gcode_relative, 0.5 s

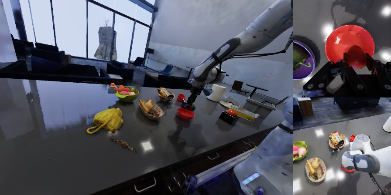R 474 -86 110, -1 -1 -100, -40 92 -1, 38. Camera -10 592 425, 79 -47 -40, -41 -88 22

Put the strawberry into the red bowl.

G91 G1 X-0.4 Y-5.0 Z-5.9 A-0.3 B-0.1 C-1.2 S0.0
